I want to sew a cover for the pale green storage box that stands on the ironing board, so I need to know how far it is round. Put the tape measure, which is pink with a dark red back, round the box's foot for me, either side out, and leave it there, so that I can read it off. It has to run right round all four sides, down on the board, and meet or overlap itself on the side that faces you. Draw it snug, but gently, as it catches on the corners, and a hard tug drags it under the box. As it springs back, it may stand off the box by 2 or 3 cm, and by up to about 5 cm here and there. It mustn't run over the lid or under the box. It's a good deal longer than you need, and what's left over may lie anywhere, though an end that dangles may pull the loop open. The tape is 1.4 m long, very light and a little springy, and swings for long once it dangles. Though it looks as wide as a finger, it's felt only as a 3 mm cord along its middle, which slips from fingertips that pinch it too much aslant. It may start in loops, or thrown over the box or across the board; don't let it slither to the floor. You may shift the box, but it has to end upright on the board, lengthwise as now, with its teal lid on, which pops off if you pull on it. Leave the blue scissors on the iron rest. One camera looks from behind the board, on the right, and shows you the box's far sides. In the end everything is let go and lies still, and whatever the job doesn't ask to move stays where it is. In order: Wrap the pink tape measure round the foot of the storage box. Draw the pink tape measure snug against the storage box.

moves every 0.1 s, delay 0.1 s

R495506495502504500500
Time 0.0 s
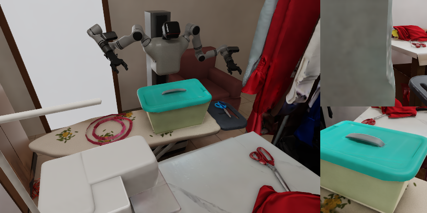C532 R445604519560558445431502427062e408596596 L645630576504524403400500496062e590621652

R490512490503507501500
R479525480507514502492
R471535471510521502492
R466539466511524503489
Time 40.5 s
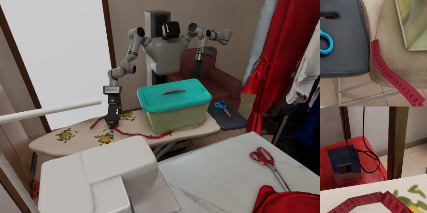C532 R437660445502567426400499497001e448614558 L556636544478583449407466485001e620579608

R498499498 L443523485501479515499e450555465
L441521482501479516499
L445517478501479516499
L447514476500481515499
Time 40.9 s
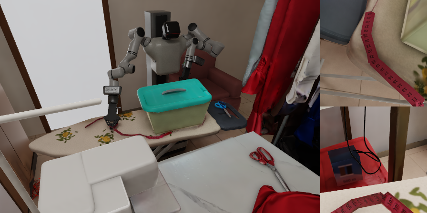C532 R437660445502567426400499497001e447614558 L536645535479579443427448455001e602597597

L452511473499482514499e449528491
Re493500503 L453509472498483514499e452521493
Re492500503 L455507472498485513499
R498500501 L458507472498487511499
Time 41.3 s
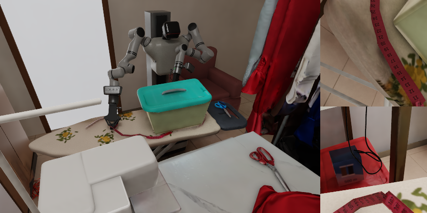C532 R437660444502567426400499497001e446614558 L520650523481574435452436440001e583605592

L463506471497490510499
L466506472497492509499e474493489
L472505472497494507499e482483483
L475504471496497504499
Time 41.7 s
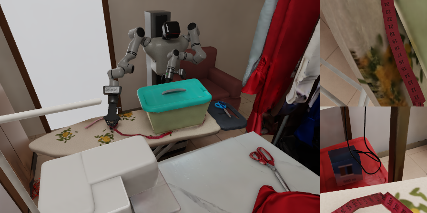C532 R437660445502567426400499497001e445614558 L508653510482569430470428437001e571604589

L477505471496497504499
L476505472496497504499
L477504473496497504499
Re493499502 L477503474496498504499
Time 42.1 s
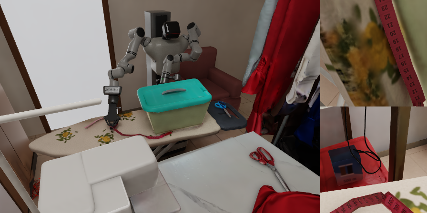C532 R437660445502567426400499497001e445613558 L501656498483564425479423439001e563595582

Re493499502 L481501481497499503499
R497500500 L481498489498501503499
L487499497
L492499501
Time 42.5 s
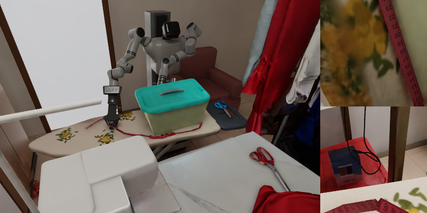C532 R436660445502567426400499497001e444613558 L497656491483561423483421441001e555587579

L495500502
L498501502
L498501502
L498501501
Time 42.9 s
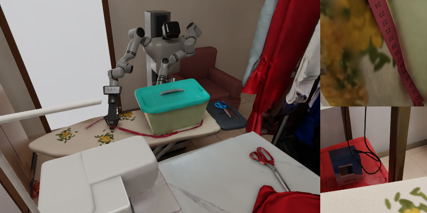C532 R437660445502567426400499497001e443613558 L495656492482561423483421441001e555586579

hold
hold
hold
hold
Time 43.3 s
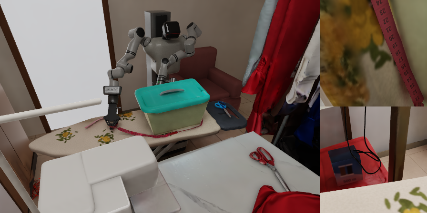C532 R437660445502567426400499497001e443613558 L495656492482561423483421441001e554586579

hold
hold
hold
hold
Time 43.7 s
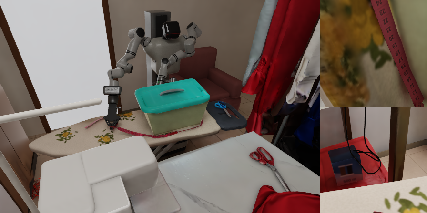C532 R437660445502567426400499497001e443613558 L495656492482561423483421441001e554586579

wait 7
R500499500500500500514 L501500501500500500514
R500499500500500500507 L501499501501500500507
R500497502500500500514 L502496503501500500514
R501495504500500500509 L503493505501500500509
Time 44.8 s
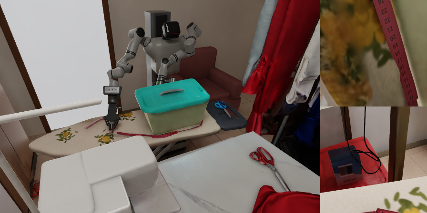C532 R437660445502567426400499497010e443613559 L495656493481562424482422440010e556586578

R500490509500500500512 L505489513502500501509
R500487514500500500506 L508484518503499501500
R497482518501501500500 L513481522501501499500e527501498
R495481522502502499500 L516479524499502498500e530504500
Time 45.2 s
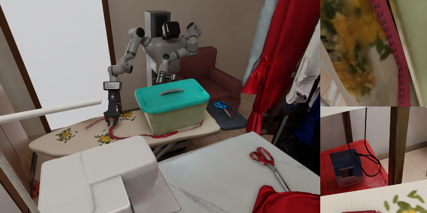C532 R437654450502567426400499497022e441614561 L496651501479564426481423439019e563584577

R486484519505503499500e485495502 L525484523496506494505
R479490517508505499500e482488495 L531486520492511490505
R468494510510507499500 L541491516489515486507
R464500506511508498500 L544492515486518484500e555504514
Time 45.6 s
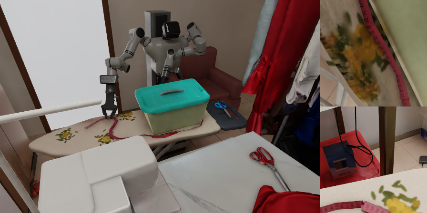C532 R429650457498574433400502504022e436610559 L505646512475560424461422451024e579584579

R462503503512508497500 L546493514484519483505e560507522
R463505500512508497500 L546495514487520483500
R478500498507505498500 L530496506493512490500
R494494496 L516497498494501499500e504604583
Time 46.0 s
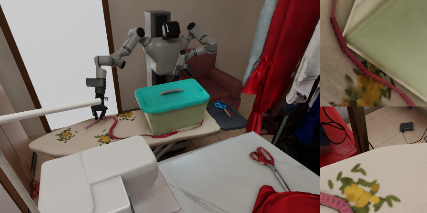C532 R414653458494584446401504516022e431600551 L521644517467554422434428478029e597590590

R490504498503502499500 L519500509490508495500e494622617
R478513501507504499500 L538504519486514490500e515580615
R477512498505503499500 L559499520480518484507e539525598
R483511495501502500500 L565500523479520481507e554482574
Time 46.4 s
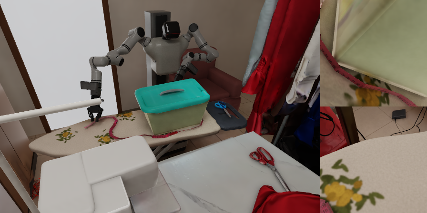C532 R408658459494588453402504520022e430595548 L527642522456544422423437508031e606606615

R491510496 L560505529486517483508
R496508497 L550505534489517484505
R499502497 L552507541490515485508
R501499498 L552508547492514485507
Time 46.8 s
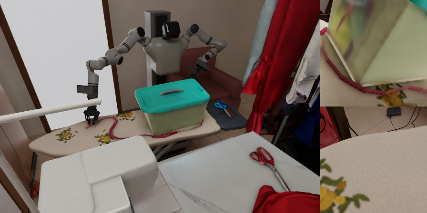C532 R405661458493588453402504521022e430592546 L547644536446540426417459539040e623592636

R501498498 L551511553494513486510
R501499498 L550511555494512486507
R501499499 L550513558495511486509e507451522
R502498498 L548511558494511487506e505454513
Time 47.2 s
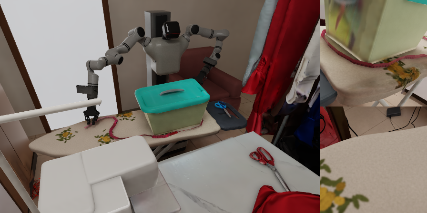C532 R405661458493588453402504521022e430592546 L565649560440545434421481559051e628575650

R502499499 L551504548494509488509
L544507551495511488506
L531506539497508491506
L520504526498505494500
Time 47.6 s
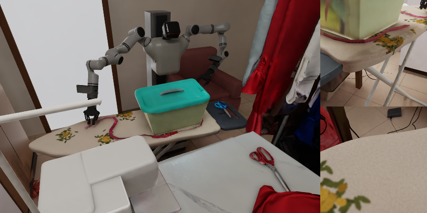C532 R405661458493588453402504521022e430592546 L583652578439549438428498569060e628564654

L508501512499502497500e501494498
L503501504e501496495
L500498498
hold
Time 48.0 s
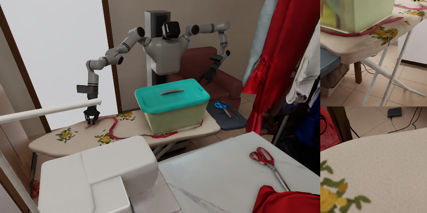C532 R405661458493588453402504521022e430592546 L585652580439550438429500570061e628562654

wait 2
R500502500
R501504500
R502506500
R501504500
R501504500
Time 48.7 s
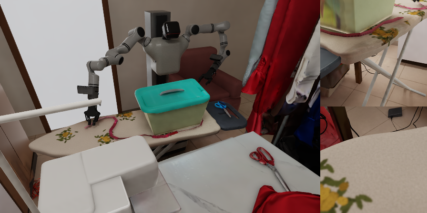C532 R406662458494588453402504521022e431593546 L585652581439550438429500570061e628562654

R501505499
R501506499
R501504500
R501503500
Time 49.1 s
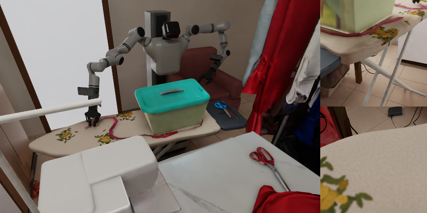C532 R406664458494588453402504521022e431593546 L585652581439550438429500570061e628562654

R500504500
R499506500
R500505500
R501504500
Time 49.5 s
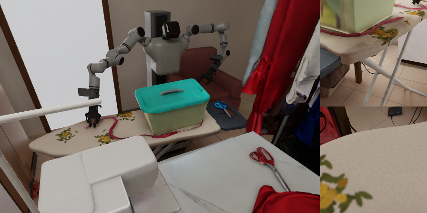C532 R406665457493588452402504521022e431593546 L585652581439550438429500570061e628562654

R501506501
R501508501
R500500500500500500500
R500500500
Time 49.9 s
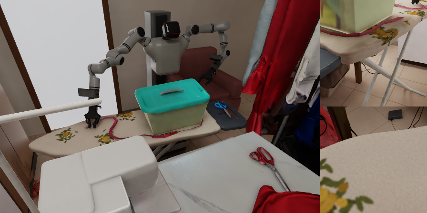C532 R406665456493587451402504521022e432593546 L585652581439550438429500570061e628562654

hold
hold
R498501506
R496502511
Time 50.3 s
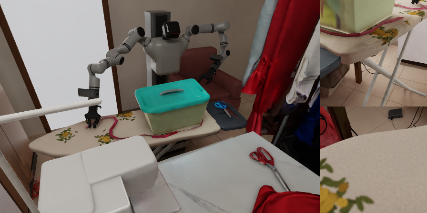C532 R406665456493587451402504520022e431594547 L585652581439550438429500570061e628562654

R493504521
R492504527
R490504533
R490504535
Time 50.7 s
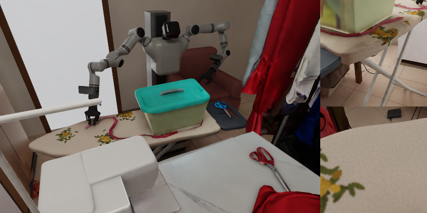C532 R403665465493587451402504520022e428601555 L585652581439550438429500570061e628562654

R491504537
R492504538
R495506539
R496508540
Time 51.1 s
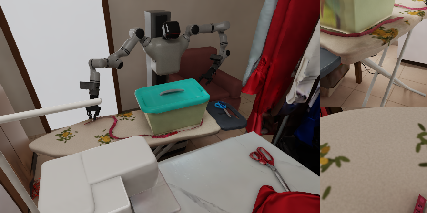C532 R400665479493587451402503520022e427609568 L585652581439550438429500570061e628562654

R500513539496499502500
R502517539492498505500
R505521539492499504500
R507518535491498502510
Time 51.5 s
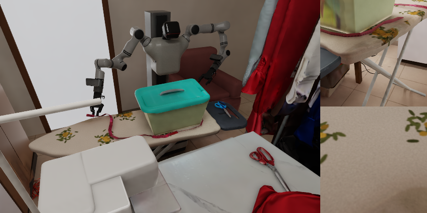C532 R400669493489581442402499517022e431617586 L585652581439550438429500570061e628562654

R509516535490497501510
R508516536491497500506
R506513527493499500500e514499542
R505510521494499500516e509495536
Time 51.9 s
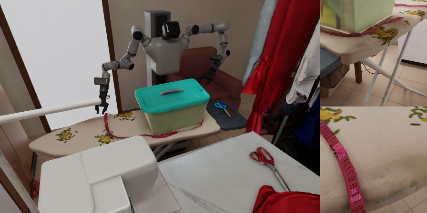C532 R404675505491573432401499512031e440622604 L585652581439550438429500570061e628562654

R504506519494498500516
R503507519495500499510
R504506515495500499500
R503505512496500500500e498491521
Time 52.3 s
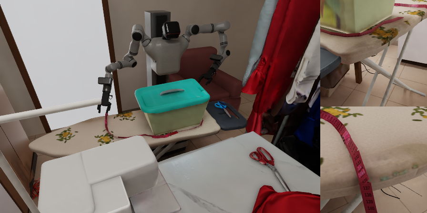C532 R406677511493567426400499508046e443620615 L585652581439550438429500570061e628562654

R502504509497500499500e492489520
R497502509
R497501507499500501500
R502502506498499501500
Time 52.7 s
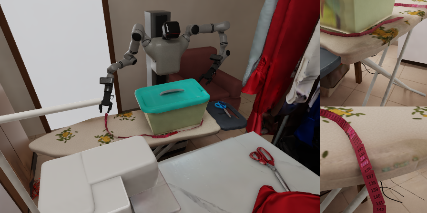C532 R407678514494564424400499508046e443617621 L585652581439550438429500570061e628562654

R502503506e492490513
R501503506498500499500e487487514
R496501506
R496500504
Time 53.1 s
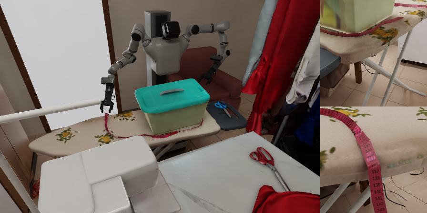C532 R408679516494562422400500507046e441615624 L585652581439550438429500570061e628562654

hold
hold
hold
hold
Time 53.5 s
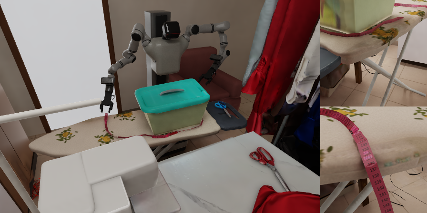C532 R408679516494562422400500507046e441615624 L585652581439550438429500570061e628562654

hold
hold
hold
hold
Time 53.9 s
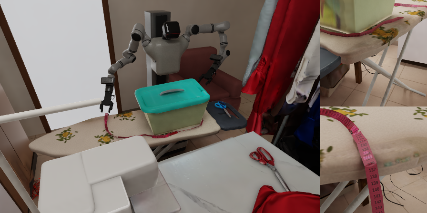C532 R408679516494562422400500507046e441614624 L585652581439550438429500570061e628562654

hold
hold
hold
hold
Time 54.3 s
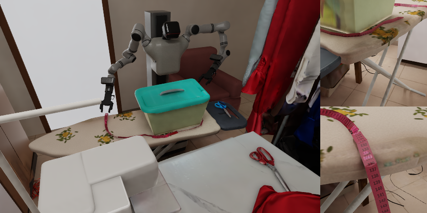C532 R408679516494562422400500507046e441614624 L585652581439550438429500570061e628562654

hold
hold
hold
hold
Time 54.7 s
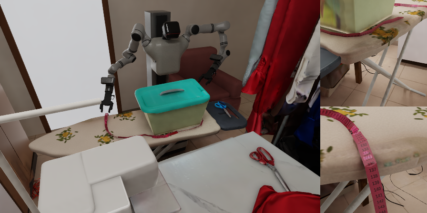C532 R408679516494562422400500507046e441614624 L585652581439550438429500570061e628562654

hold
hold
hold
hold
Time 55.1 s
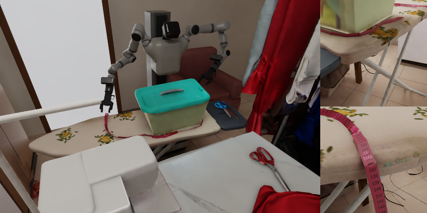C532 R408679516494562422400500507046e441614624 L585652581439550438429500570061e628562654

hold
hold
hold
hold
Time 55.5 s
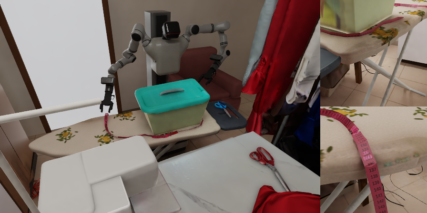C532 R408679516494562422400500507046e441614624 L585652581439550438429500570061e628562654

hold
hold
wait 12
R506502494497497503500
R511504487495494505500
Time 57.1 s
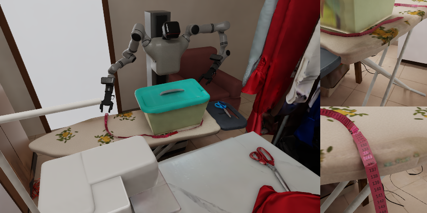C532 R408678515494561421400497505046e441615624 L585652581439550438429500570061e628562654

R516509480494493505500
R516510474493493505500e495505486
R513512473495496502492e490505483
R505512473497498501492
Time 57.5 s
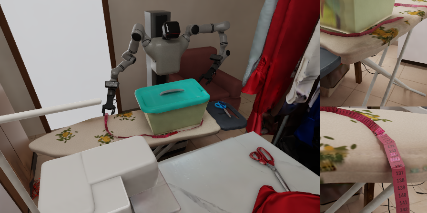C532 R413683507498554416401490496044e441617619 L585652581439550438429500570061e628562654

R502510477498499501491
R503508481499499500495
R501504490500500500478e493500492
R501500496500500500480e493498498
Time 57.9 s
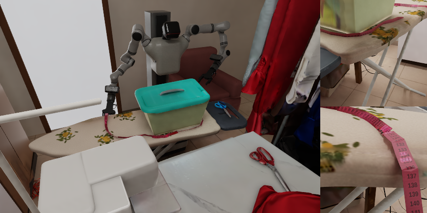C532 R414687500498553415401489495028e439619613 L585652581439550438429500570061e628562654

R499499500500500500488
hold
hold
hold
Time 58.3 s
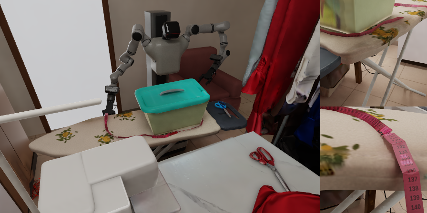C532 R414686500498553415401489495016e438619613 L585652581439550438429500570061e628562654

hold
R500501500500500500484
R500500500500500500484
R500500499500500500493
hold
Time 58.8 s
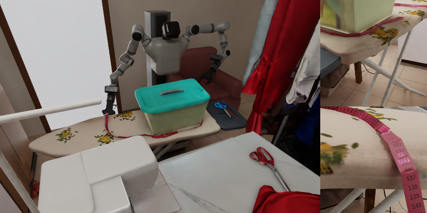C532 R414686500498553415401489496001e438619613 L585652581439550438429500570061e628562654

hold
hold
hold
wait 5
R508500503502498497500
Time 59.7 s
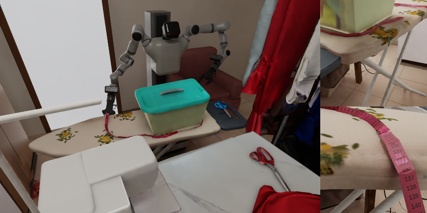C532 R414687500498553415401489495001e436618613 L585652581439550438429500570061e628562654

R516500505504497495500
R531499512509495490500
R544500517513493486500
R548500520514490486500
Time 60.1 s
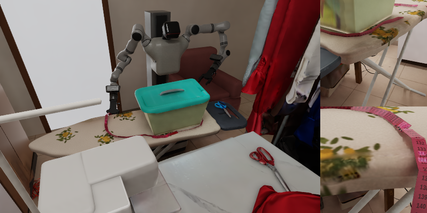C532 R428687503513562422401508489001e431614614 L585652581439550438429500570061e628562654

R551499521513491485500
R554498521513492486500
R555498522513493486500e489493495
R555496520511494487500
